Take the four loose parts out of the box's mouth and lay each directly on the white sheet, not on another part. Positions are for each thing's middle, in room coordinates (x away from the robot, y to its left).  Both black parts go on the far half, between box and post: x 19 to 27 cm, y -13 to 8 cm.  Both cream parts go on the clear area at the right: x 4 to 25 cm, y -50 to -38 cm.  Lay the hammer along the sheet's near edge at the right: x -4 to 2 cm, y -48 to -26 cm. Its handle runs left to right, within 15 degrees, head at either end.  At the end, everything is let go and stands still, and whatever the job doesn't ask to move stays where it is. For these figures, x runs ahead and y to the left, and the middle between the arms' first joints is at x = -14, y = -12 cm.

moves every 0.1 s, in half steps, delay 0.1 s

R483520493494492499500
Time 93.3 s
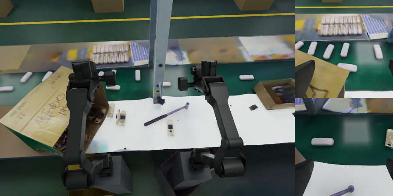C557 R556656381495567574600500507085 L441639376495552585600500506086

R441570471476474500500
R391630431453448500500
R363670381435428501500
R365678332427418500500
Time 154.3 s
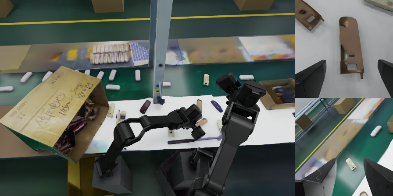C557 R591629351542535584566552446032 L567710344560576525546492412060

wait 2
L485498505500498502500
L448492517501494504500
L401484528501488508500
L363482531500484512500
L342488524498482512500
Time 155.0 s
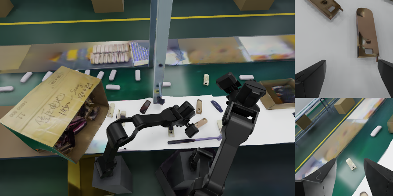C557 R591629351542535584566552446032 L550707348555578529553494415060

L338496511498482512500
L352502498500484510500
L381506493499488508500
L424508492499492506500
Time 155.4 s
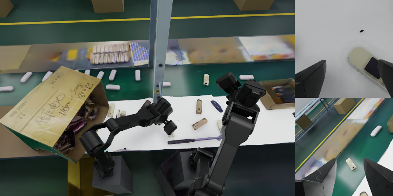C557 R591629351542535584566552446032 L521706349545582534563498422060

L469502497
L495498497
L500500500
hold
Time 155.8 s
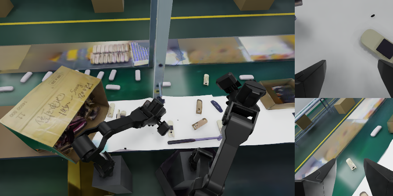C557 R591629351542535584566552446032 L517706349544583535564499423060

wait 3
L489500508500496500500
L456498528504482501500
L411498551509464503500
L367498567513448504500
L331496570517436505500
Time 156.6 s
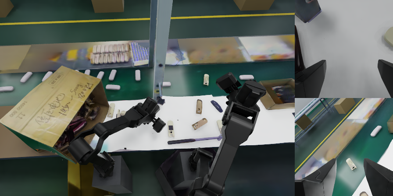C557 R591629351542535584566552446032 L502706357534581547578503438060

L303498557517428507500
L287498535518422509500
L285502509516420512500
L296502483516422512500
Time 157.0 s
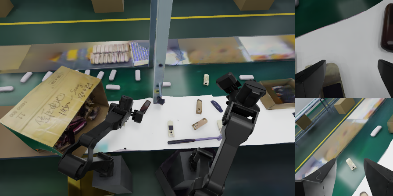C557 R591629351542535584566552446032 L466706364503576564597513479060

L322504463514430510500
L355504455512440510500
L392504457510454509500
L436504470505472505500
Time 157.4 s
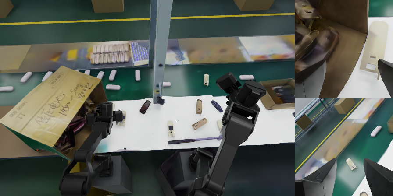C557 R591629351542535584566552446032 L433707358467569564594521526060

L476502488502488502500
L496498499
hold
hold
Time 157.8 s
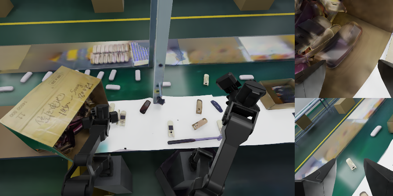C557 R591629351542535584566552446032 L428707355461567563591522534060

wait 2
L497504509500502498500
L486516529499502496500
L472528549501502494500
L461536557503504493500
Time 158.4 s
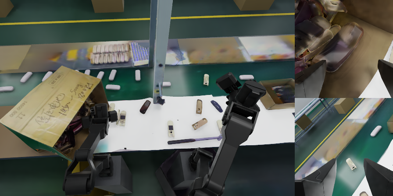C557 R591629351542535584566552446032 L426709358462568562592520534060

L458538552503506495500
L469528533
L486512514
L498506500
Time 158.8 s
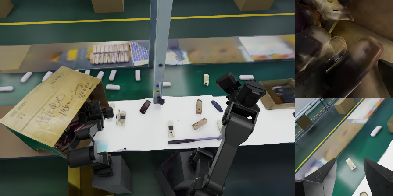C557 R591629351542535584566552446032 L419715367466568565593517532060

hold
hold
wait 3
L515498495503506491500
L546494482505518481500
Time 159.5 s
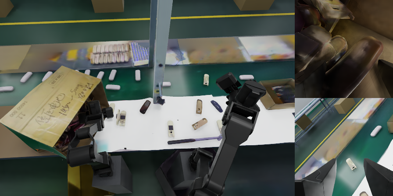C557 R591629351542535584566552446032 L420715367466568565594516531060

L555496475504522477500
L532498487504514487500
L510500496
hold
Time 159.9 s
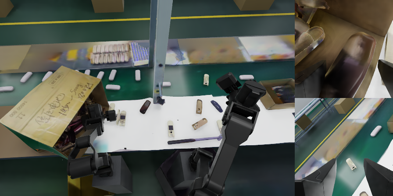C557 R591629351542535584566552446032 L427715364482569570598504521060

hold
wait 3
L500502500496504501500
L498510498488516500500
L495514497481532497500
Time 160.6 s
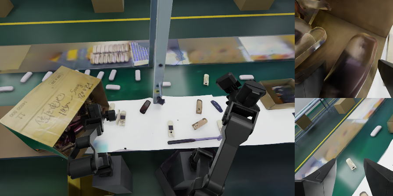C557 R591629351542535584566552446032 L427715363483572568598505518060

L495514495481538493500
L497508494484536490500
L499502496491526493500
L500500498497512496500
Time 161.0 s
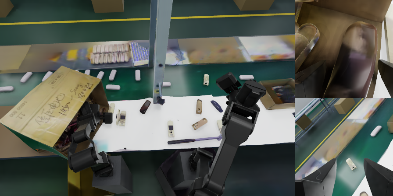C557 R591629351542535584566552446032 L426717362502579562600501496060

hold
hold
hold
hold
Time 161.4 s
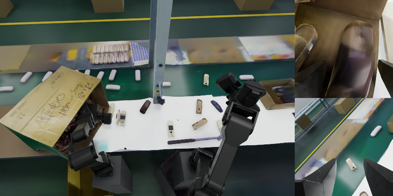C557 R591629351542535584566552446032 L426717362504579561600500493060

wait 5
L500500500500500500494
L500498500500500500494
L500498500500500500488
L500498502500500500488
L500500500500500500488
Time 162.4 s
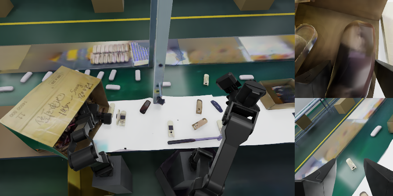C557 R591629351542535584566552446032 L426717362504579561600500493042

L500500500500500502488
L502500500500500500494
L500500500500500500488
L500500500500500500494
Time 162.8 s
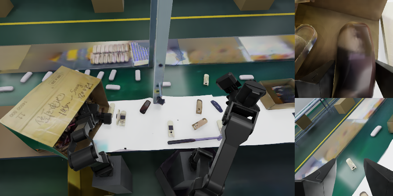C557 R591629351542535584566552446032 L426717362504579561600500493040

L498498500500500500494
L500498500500500500494
L500500502500500500504
L502496498506500501500
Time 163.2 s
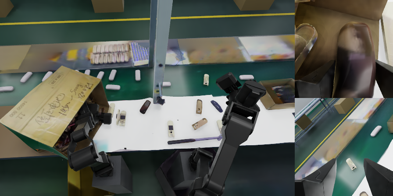C557 R591629351542535584566552446032 L426717362504579561600500493039

L504484487521500505500
L512472474536502510500
L518466465547504515500
L522468460549504516500
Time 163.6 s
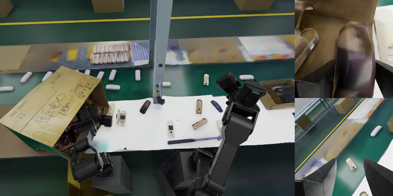C557 R591629351542535584566552446032 L428713358501564577600507493039

L520476462543504515500
L514484475528504512500
L506494489511502504500
hold
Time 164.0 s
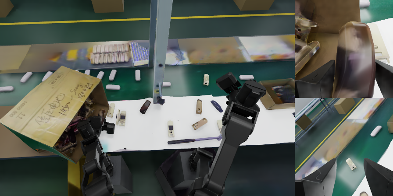C557 R591629351542535584566552446032 L431709353498546589598516494039

hold
hold
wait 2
L505498505
L521492517499506494500
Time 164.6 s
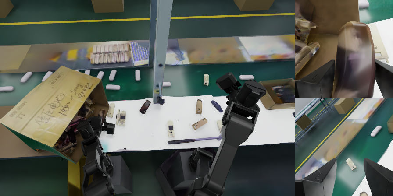C557 R591629351542535584566552446032 L431709353499546589598516493039

L546486531496514487500
L568482542491520481500
L591478548489524480500
L607478547486524478500
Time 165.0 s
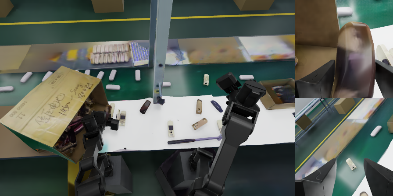C557 R591629351542535584566552446032 L444705361515550585598505480039

L623476543484526478500
L629478533483526481500
L625480522483522485500
L613484510486518488500
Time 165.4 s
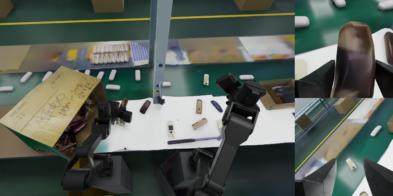C557 R591629351542535584566552446032 L468701368536556575593489464039

L589488501488514490500
L555494499491508493500
L520500499
hold
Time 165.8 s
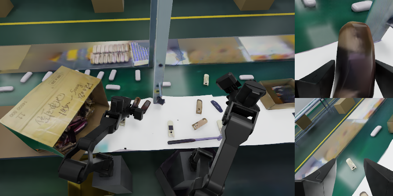C557 R591629351542535584566552446032 L480699368543558569590482459039

hold
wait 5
L499508506494496503500
L495528519481484509500
L487554531464470518500
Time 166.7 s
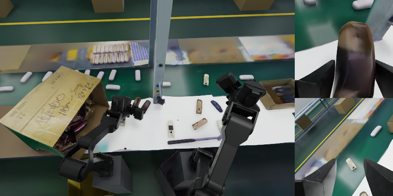C557 R591629351542535584566552446032 L480701370539563567592483464039

L481570534456460526500
L480572528457460531500
L481562519465468532500
L486536512480478524500
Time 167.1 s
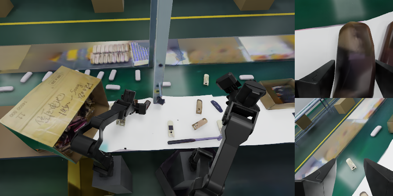C557 R591629351542535584566552446032 L476715375507585552600497492039

L493514505494490511500
hold
hold
hold
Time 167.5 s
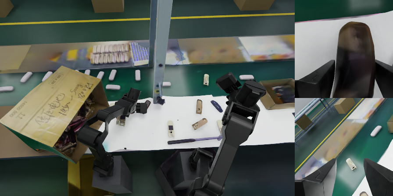C557 R591629351542535584566552446032 L475717375501587549600501496039

hold
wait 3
L500498500500500500525
L500498500498500500525
L502488500500500500517
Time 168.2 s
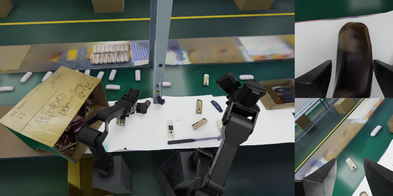C557 R591629351542535584566552446032 L475717375501587549600501496056

L500480498
L499476496
L501474496
L501474496
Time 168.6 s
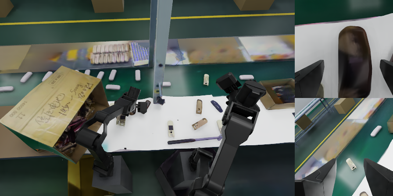C557 R591629351542535584566552446032 L475713375501587549600502496064

L499474496
L500484498
L500494500
hold
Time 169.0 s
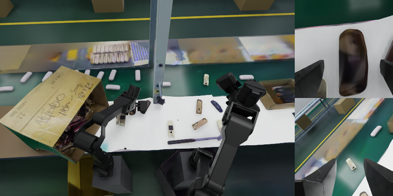C557 R591629351542535584566552446032 L475709374501587549600502496064

hold
L498494498500502500500
L491474493504504497500
L484448486509506494500
L474426480515508493500
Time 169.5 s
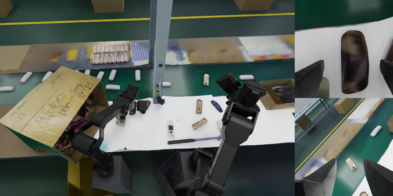C557 R591629351542535584566552446032 L474706373502586551600501495064

L471414470519510495500
L468410463521512494500
L466414455524514496500
L466420451524512498500
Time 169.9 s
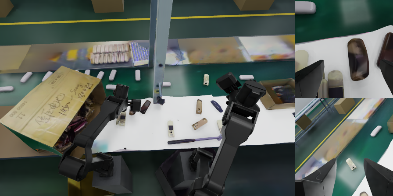C557 R591629351542535584566552446032 L467687366511577563599497486064

L469432450522510498500
L476444453520510499500
L480460463516506501500
L490476475510504500500
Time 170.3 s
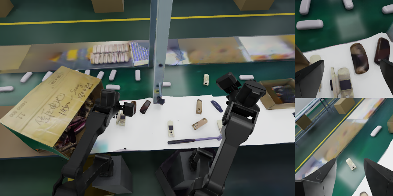C557 R591629351542535584566552446032 L463676358516568572598499480064

L496490490
hold
hold
hold
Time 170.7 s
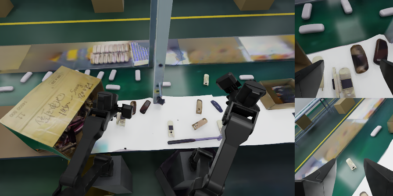C557 R591629351542535584566552446032 L462674356516565574598500479064

hold
hold
hold
hold
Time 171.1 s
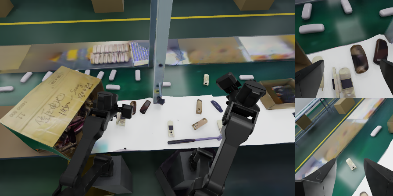C557 R591629351542535584566552446032 L462674356516565574598500479064

hold
hold
hold
hold
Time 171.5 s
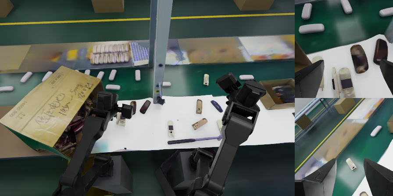C557 R591629351542535584566552446032 L462674356516565574598500479064

hold
hold
hold
hold
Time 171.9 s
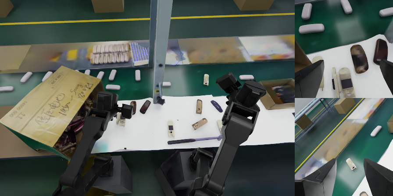C557 R591629351542535584566552446032 L462674356516565574598500479064

done
